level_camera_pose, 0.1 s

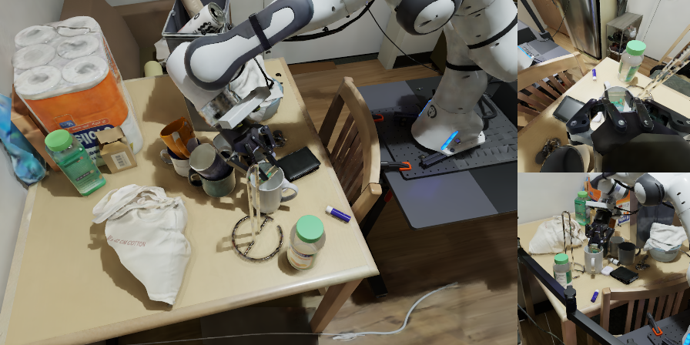R 20 658 488, 61 64 -47, -62 3 -78, 42. Camera 802, -1 81 59, 100 1 0
R505664372561564453438503422042

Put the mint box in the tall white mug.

R505669372560564452438500422003
